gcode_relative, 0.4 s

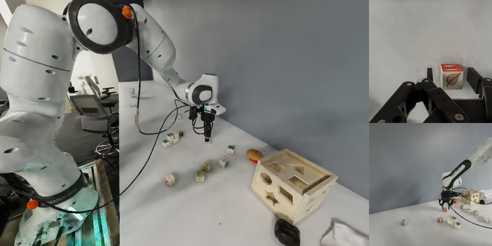R 633 -47 31, -2 0 -100, 63 77 -1, 55. Camera 163 -496 450, 52 73 -45, 81 -59 -4

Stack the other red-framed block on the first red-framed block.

G91 G1 X0.0 Y0.4 Z0.3 A0.0 B0.0 C0.0 S55.4
